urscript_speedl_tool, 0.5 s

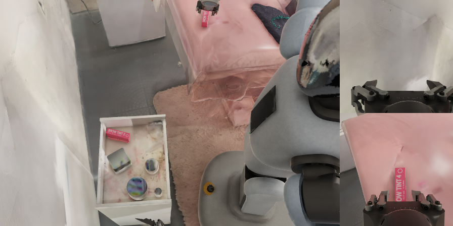R 164 916 1000, 5 86 50, 98 5 -17, 49. L -117 825 58, -88 29 38, 40 -1 92, 103. Camera 1224, 0 88 47, 100 0 0

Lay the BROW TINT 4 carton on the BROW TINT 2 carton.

speedl(in_tool([0.002, 0.002, 0.056, 0.00, 0.00, 0.00]), a=5) # right
rq_move(212) # right
speedl(in_tool([0.000, 0.000, 0.000, 0.00, 0.00, 0.00]), a=5) # left
rq_move(0) # left
